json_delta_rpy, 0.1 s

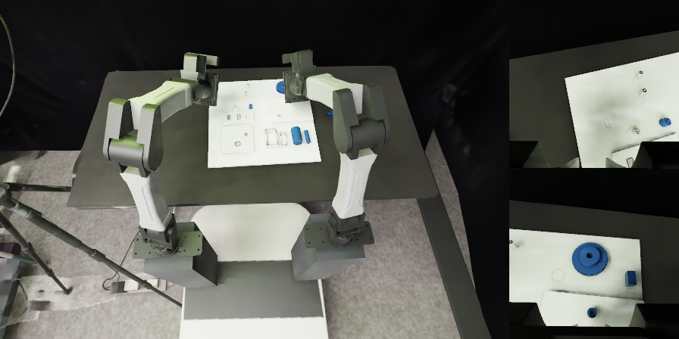R 479 -168 61, 68 6 -74, 9 -100 0, 30. L 471 122 85, 69 -19 -70, -26 -97 0, 30. Camera -192 2 830, 46 -2 -89, -6 -100 -1

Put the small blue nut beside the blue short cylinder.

{"right": {"position": {"x": 2.9, "y": 0.1, "z": -0.7}}, "left": {"position": {"x": 0.1, "y": 0.4, "z": -0.1}, "grip": 0.40}}
